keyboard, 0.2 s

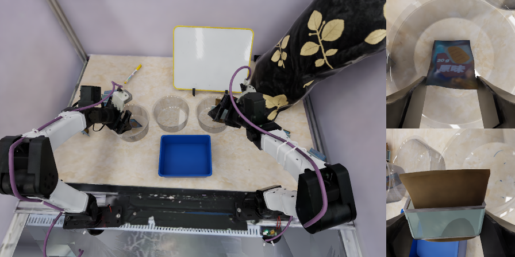R 97 718 460, -47 50 72, 79 60 10, 74. L -286 788 469, 45 75 49, 74 -1 -67, 63. Camera 864, 0 87 49, 100 0 0

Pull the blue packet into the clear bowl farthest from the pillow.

R> x40 L> z24
